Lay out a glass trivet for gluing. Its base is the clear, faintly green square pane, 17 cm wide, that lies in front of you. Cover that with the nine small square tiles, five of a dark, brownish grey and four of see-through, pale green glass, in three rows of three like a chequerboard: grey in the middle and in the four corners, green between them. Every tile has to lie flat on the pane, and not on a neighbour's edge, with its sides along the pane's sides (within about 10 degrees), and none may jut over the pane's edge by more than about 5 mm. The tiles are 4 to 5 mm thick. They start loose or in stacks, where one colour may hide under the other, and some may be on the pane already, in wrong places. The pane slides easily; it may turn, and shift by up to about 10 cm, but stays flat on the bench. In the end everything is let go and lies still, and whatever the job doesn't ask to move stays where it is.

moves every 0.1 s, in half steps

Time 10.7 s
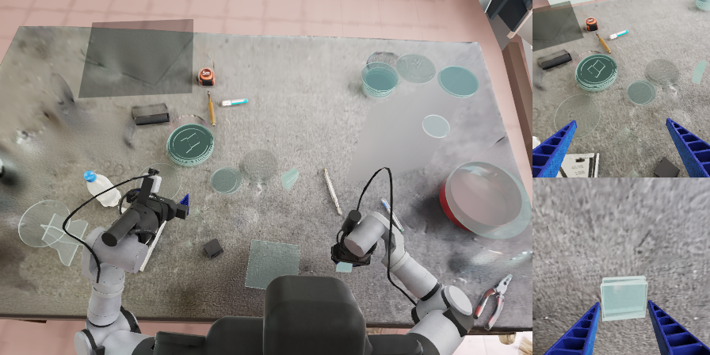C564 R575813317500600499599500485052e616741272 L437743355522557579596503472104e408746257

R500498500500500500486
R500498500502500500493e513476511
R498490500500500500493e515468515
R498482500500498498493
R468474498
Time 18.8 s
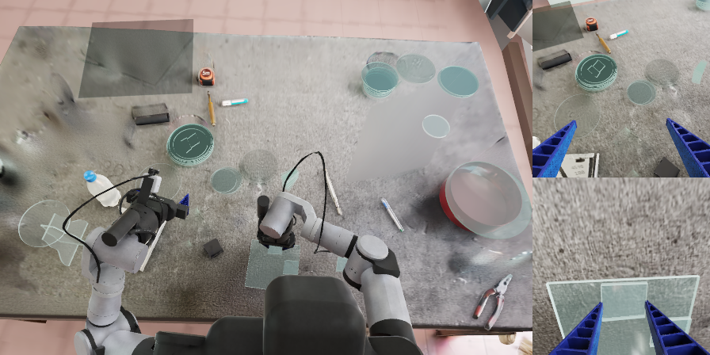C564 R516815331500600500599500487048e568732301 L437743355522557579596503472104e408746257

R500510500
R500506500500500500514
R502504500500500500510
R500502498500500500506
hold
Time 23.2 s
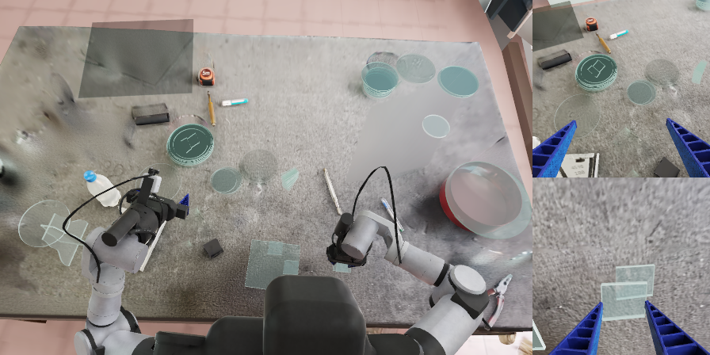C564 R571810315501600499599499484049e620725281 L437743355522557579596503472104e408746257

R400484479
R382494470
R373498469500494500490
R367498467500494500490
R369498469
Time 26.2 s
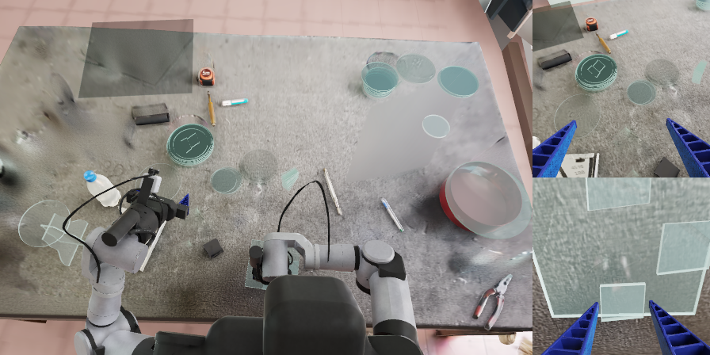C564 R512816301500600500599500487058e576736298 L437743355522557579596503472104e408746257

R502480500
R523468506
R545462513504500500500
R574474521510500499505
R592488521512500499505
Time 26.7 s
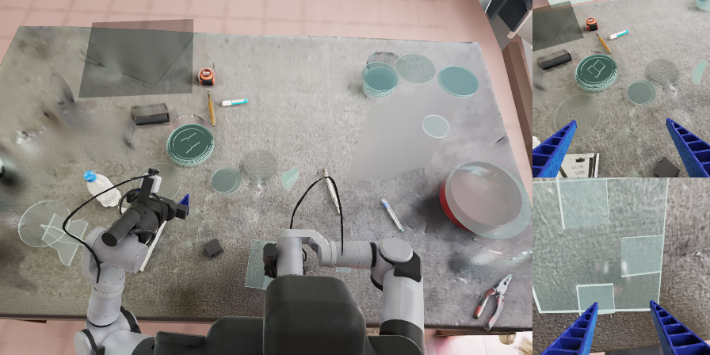C564 R524809305501600505599500487061e588731298 L437743355522557579596503472104e408746257

R612496524512502497500
R622498527514500499500
R628500529514500499500
R628500527514502497500
R618502526512502497500
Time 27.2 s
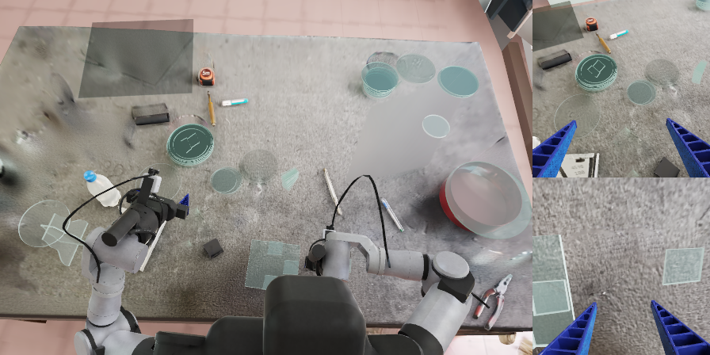C564 R557809313503598517599500485062e614723287 L437743355522557579596503472104e408746257

R610506524512502499500
R588516520510502499500e554486442
R569526513506502498500e535500453
R539526507
R518522503
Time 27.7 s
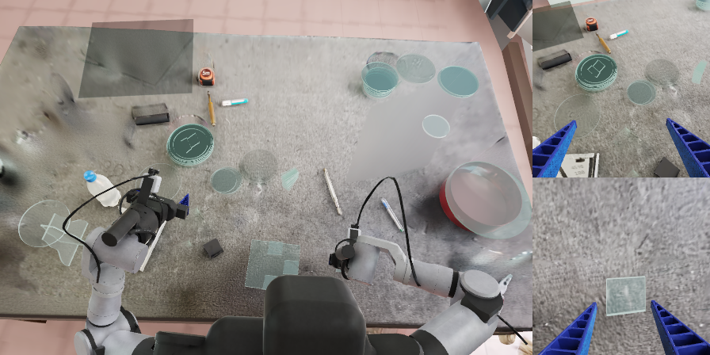C564 R574813317504597523599500484062e625720276 L437743355522557579596503472104e408746257

R504512500
R502506498
hold
hold
R500510498500496500500
R502520496
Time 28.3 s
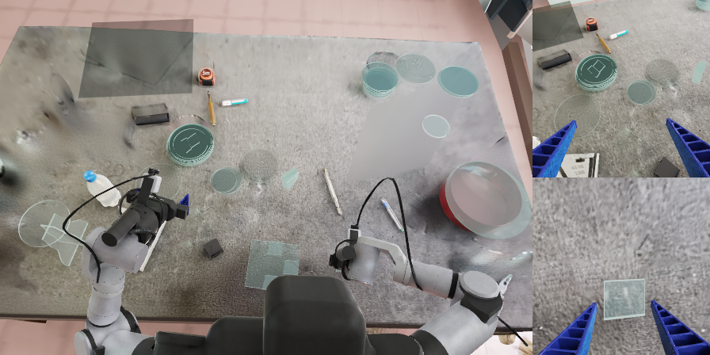C564 R575815317504597524599500485062e626721275 L437743355522557579596503472104e408746257

R502518494
R500512496
R498506500
hold
hold
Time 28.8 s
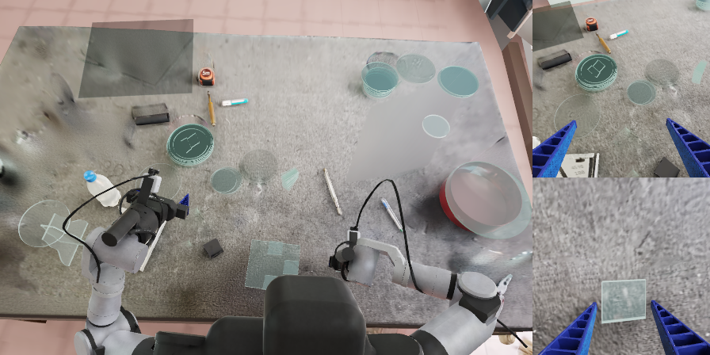C564 R575817316504597523599500485062e625722275 L437743355522557579596503472104e408746257

hold
R500502500500498500478
R500502500500498500478
R500500500500500500488
R500500500500500500493
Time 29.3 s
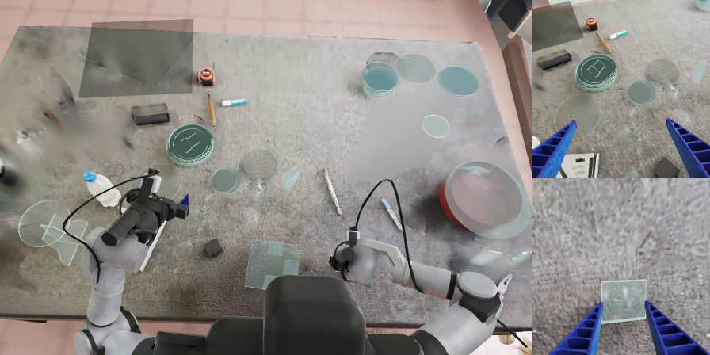C564 R575817316503597524599500486049e625721275 L437743355522557579596503472104e408746257

R500486500500500500493
R500474500500498500493
R482458503502488500490
R464450503502480500490
R438462504502466502490
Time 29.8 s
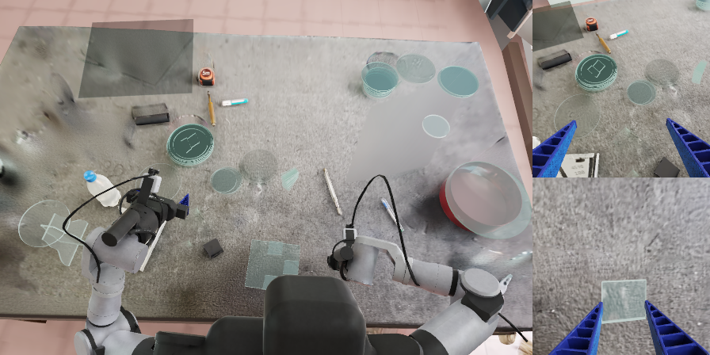C564 R572810316502597524600499493048e625719277 L437743355522557579596503472104e408746257

R420480506500456502490
R404494503500446500490
R396498505500440500490
R386498504500434500490e433534547
R382498505500432500490e425534546
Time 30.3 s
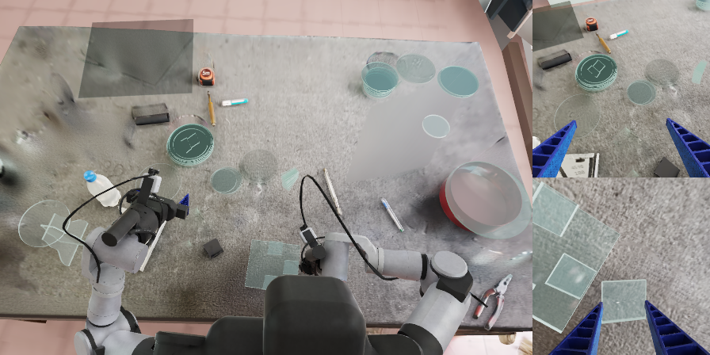C564 R543808317488597520586500551048e610725290 L437743355522557579596503472104e408746257

R374496505500432502490
R378498507502430500490
R384498506500432500490
R390498506500438500490
R402500509502446500490e415510520
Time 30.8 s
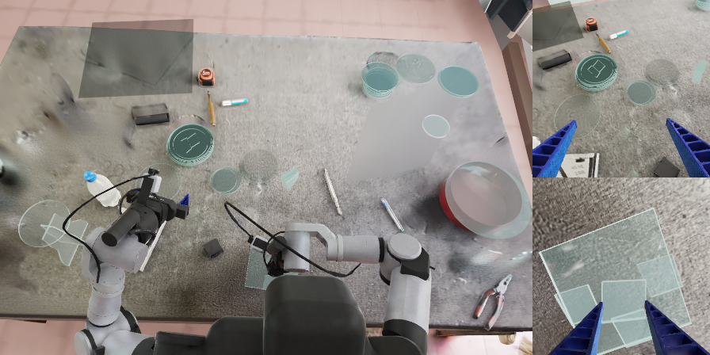C564 R512808317478597510539500592048e587727300 L437743355522557579596503472104e408746257

R412504506500450500490e421512512
R432514505498464500490
R448520506500474500490
R474522502500486500490
R490518503
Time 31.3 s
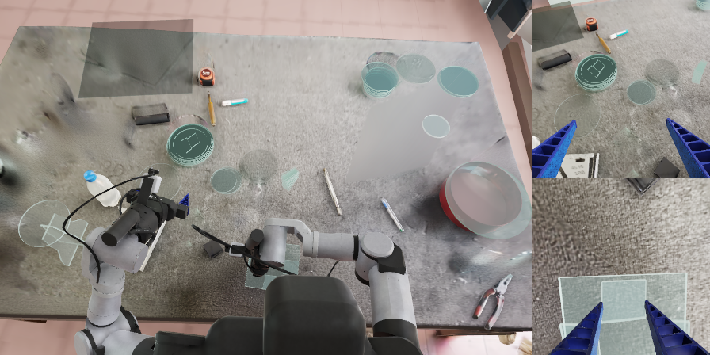C564 R498812318476597503514500599048e573730302 L437743355522557579596503472104e408746257

R498510502
hold
hold
hold
R500508500500498500490
R500516500
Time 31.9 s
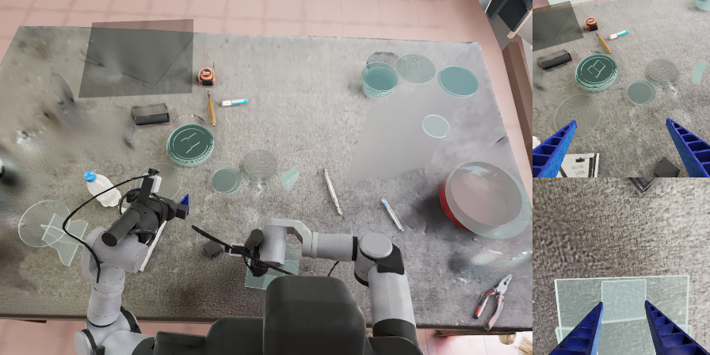C564 R498814318476597503513500599048e573730301 L437743355522557579596503472104e408746257

R500514498
R500508498
R500504500500498500514
R500502500500498500510
R500500500500500500506
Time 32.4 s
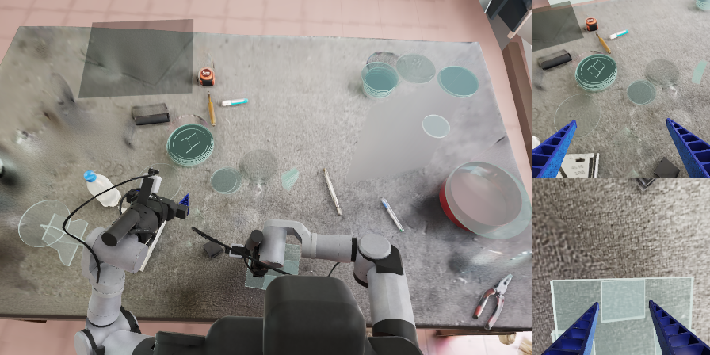C564 R498816318476597503512500599058e573731301 L437743355522557579596503472104e408746257

hold
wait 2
R500486498
R500472498
R514446503500504500500
R528426504500508500500
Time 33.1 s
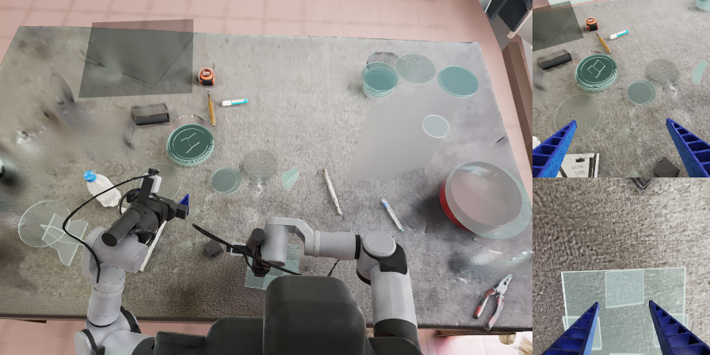C564 R501808318477597503515501599058e576728302 L437743355522557579596503472104e408746257

R548412505502512500505
R562408502502516500505
R580414502502520500500 L504510496496496500463
R590422502500522500500e583474484 L508518493492492503463
R604448500500524498500e590488469 L517538485482486505477
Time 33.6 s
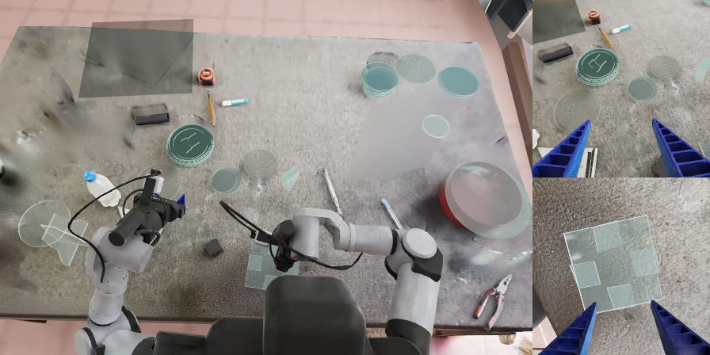C564 R521787318479598507533500595062e595718301 L438746354517561577597502477070e408745259

R610470500500528500500 L522552478476482506494e483470519
R618488497500530498500 L532568472470478506500e482462531
R620496499500530498500 L532582466462472507500
R622500497498530498500 L539590463458470503500
R624498499498530498500 L541594463458466501500e527486570
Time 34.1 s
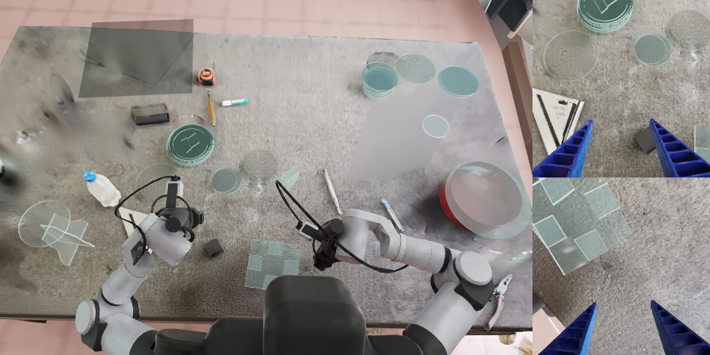C564 R553785318484598511557500582062e619713286 L446766345497583555600501504066e410740270

R618498497498530498500 L543602461456464497500e517468563
R614500498500530498500e561476423 L537604459454464495500
R604500498500526498500e547478428 L533602460457464491500
R596500499498524498500 L537600461459466489500e534516528
R582498502498520498500 L531594464463468487500e527514518
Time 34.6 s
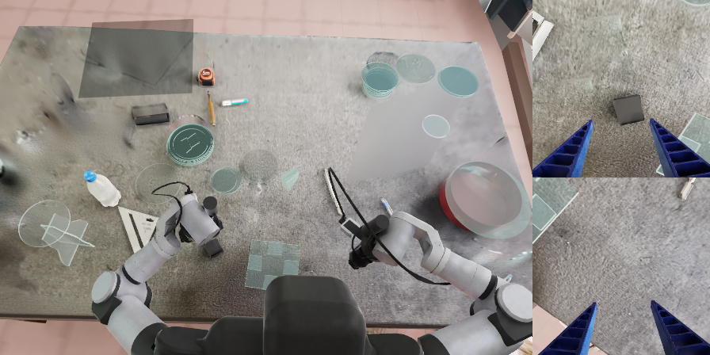C564 R580785318488598513575500566062e632705269 L456793335493598517593500537066e417739281

R570498501500518498500 L528586472469472486500
R548500501500512500500 L522574476477478488500
R532500500500508500500 L517564479483482491500
R516498503 L509544487490490495500e492488505
R506498502 L504530494496496498500e485474509
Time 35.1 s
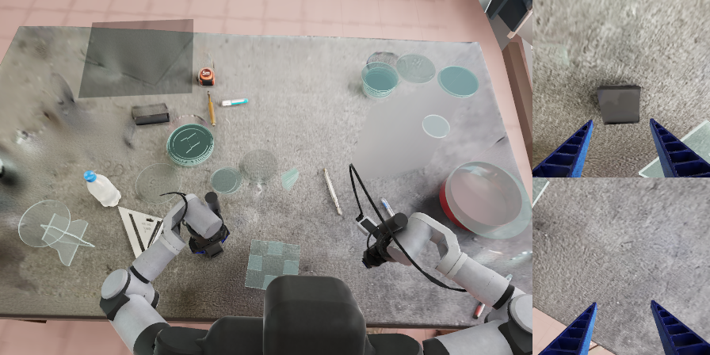C564 R589785318490598514580500560062e635700263 L461809330500600500586499551066e420742282

L494512502
L500504498
hold
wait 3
L500512502
L502524502500498500500
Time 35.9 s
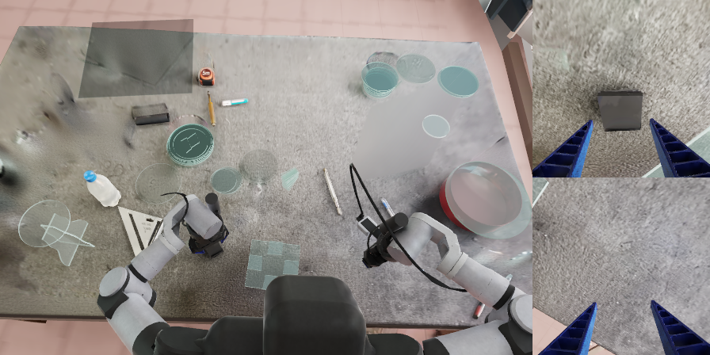C564 R589785318490598514580500559062e635700263 L461811330500600501586500551066e419740283

L500522498
L500516498e492486507
L500508500e492484507
L496502500
hold
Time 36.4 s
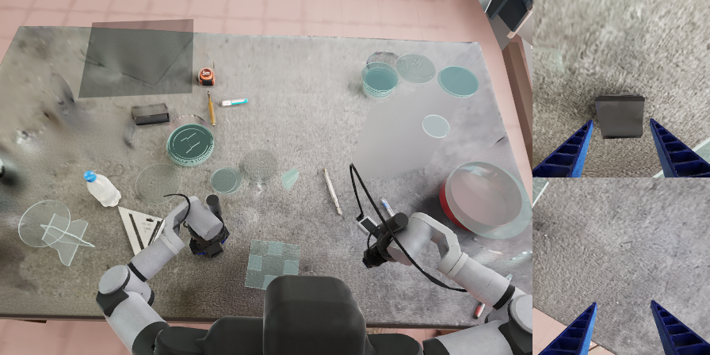C564 R589785318490598514580500559062e635700263 L461813330500600500586500552066e419739283

hold
L500500498500500500475
L500500500500500500475
L498502500500500500487
L498500500500500500493
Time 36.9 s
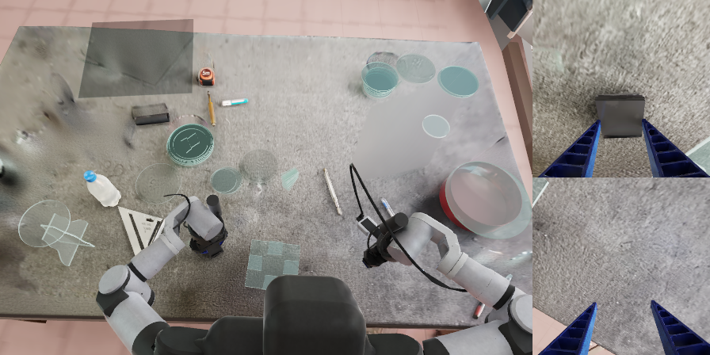C564 R589785318490598514580500559062e635700263 L461813330500600500586500552049e419739284

L500492500500500500493e491480509
L502484500500500500493e489474513
L528472504500516500490
L556468504500528500490
L590476503500542498490
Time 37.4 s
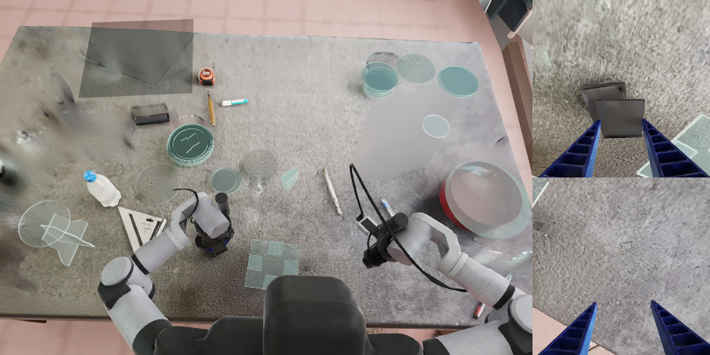C564 R589785318490598514580500559062e635700263 L469808330500600500592500539049e422736289

L609488504500552498504
L615498506500554500500e578490557
L613502506502554502490e586484554
L597514505502546500490
L581524504500538500504
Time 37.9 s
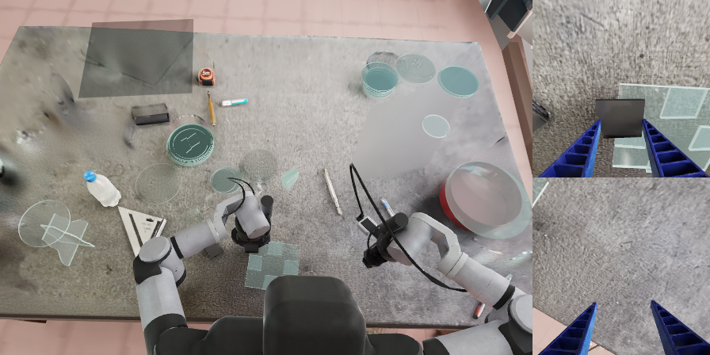C564 R589785318490598514580500559062e635700263 L496810331500600500600500494049e441735300

L542526503500520502500
L518520503500508500490
L502512502
L504504500500500500504
hold
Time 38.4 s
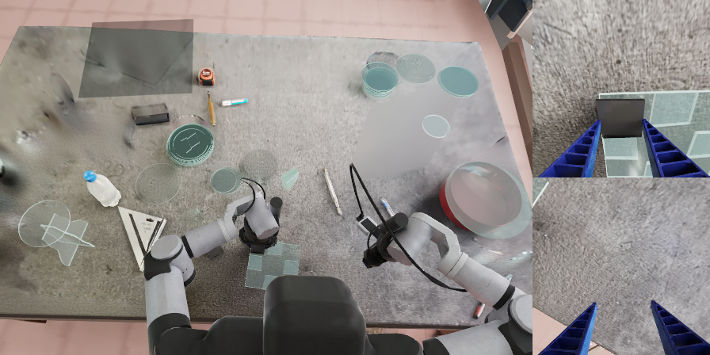C564 R589785318490598514580500559062e635700263 L500813332500600500599500487049e446736301

L502500500500500500490
hold
L502500500500500500504
L502506500
L502510500500500500490
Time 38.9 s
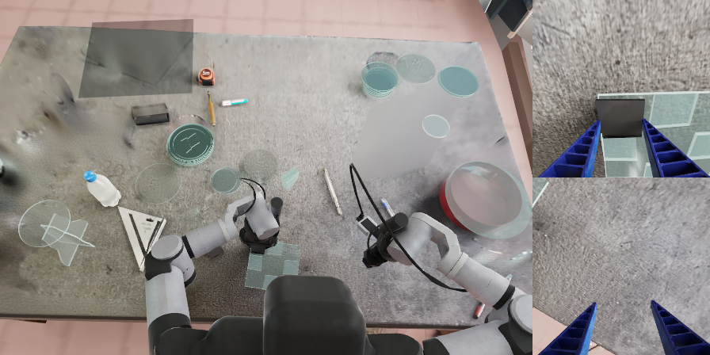C564 R589785318490598514580500559062e635700263 L500814332500600500599500487049e447736301

L500512498
L500510498500498500504
L500508498
L500506498500500500490
L500504500500500500514
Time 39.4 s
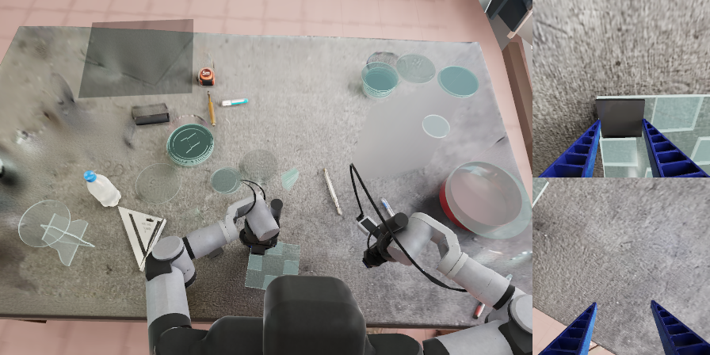C564 R589785318490598514580500559062e635700263 L500816331500600500599500488050e447737300

L500502500500500500507e496490506
Le496490506
L498498502
hold
hold
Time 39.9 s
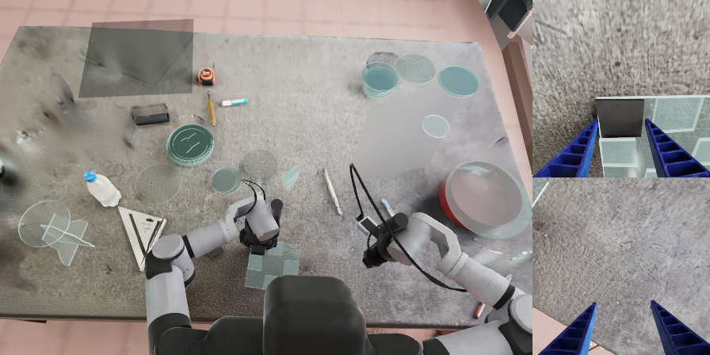C564 R589785318490598514580500559062e635700263 L500816331500600500599500488056e447736301

hold
hold
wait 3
L498488500
L496478500
L472466502500486500500
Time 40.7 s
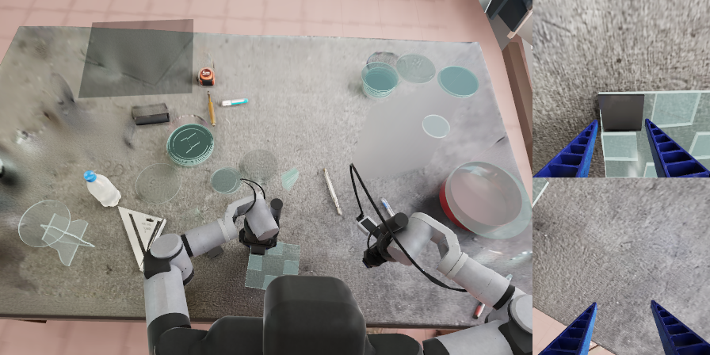C564 R589785318490598514580500559062e635700263 L499813331500600500600500490056e444735301

L446460500500474500500
L414474498500460500508
L397488493500452498508
L385498492500448500500
L389502494500446500500
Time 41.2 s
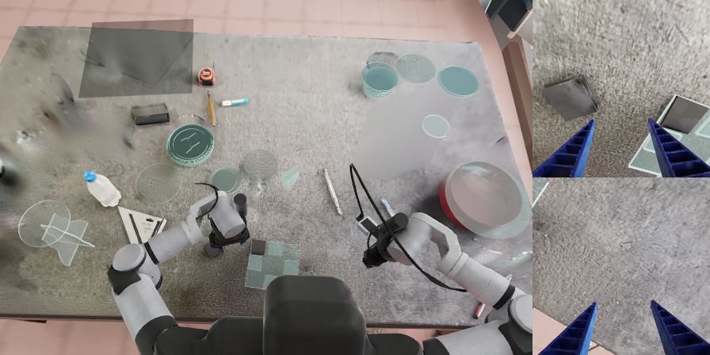C564 R589785318490598514580500559062e635700263 L474808331500600500595500532063e425732294

L405510493500456500500
L421516494500464500500
L456516495500478498500
L482514499500492498500
L496508500
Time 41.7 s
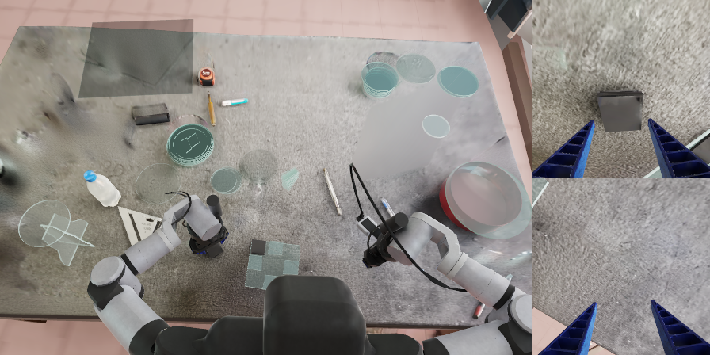C564 R589785318490598514580500559062e635700263 L461811330500600500586500551063e415731286

L498504500
hold
hold
L500510500500496500500
L502518498500492500500
L504516496
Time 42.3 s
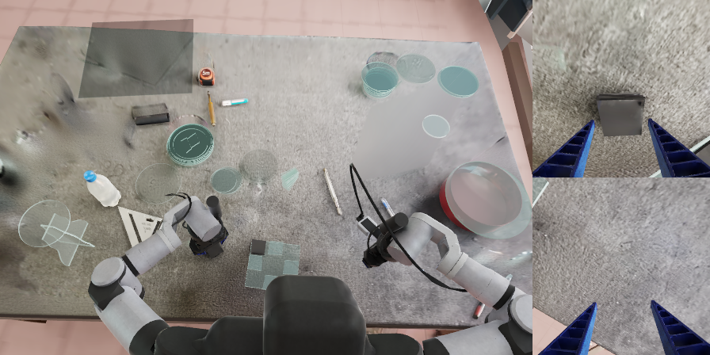C564 R589785318490598514580500559062e635700263 L461813330500600501584499554063e415732286

L502512498
L500506500
L500504498
hold
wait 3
L500502500498500500479
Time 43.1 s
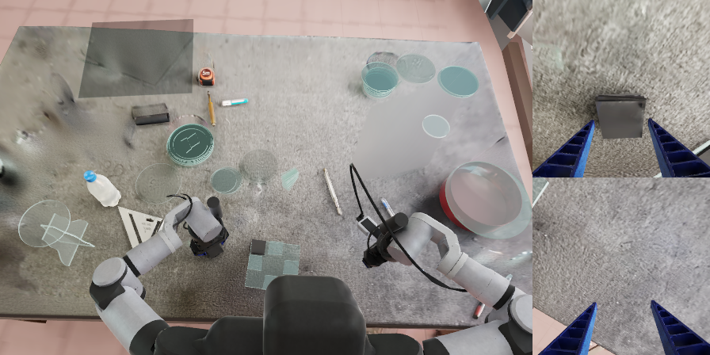C564 R589785318490598514580500559062e635700263 L461814330500600500584499555063e416733286

L500502500500500500479
L500500500500500500488
L498500500500500500493
L498500500500500502493
L498500500500500500493
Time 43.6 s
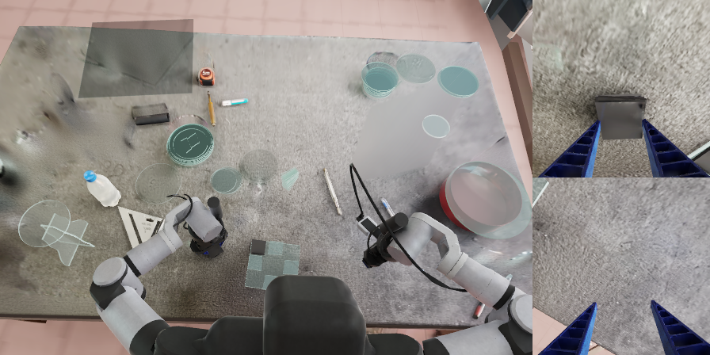C564 R589785318490598514580500559062e635700263 L461815330500600500584500555049e416733286

hold
hold
L502490500
L502480498
L527470482500516500490
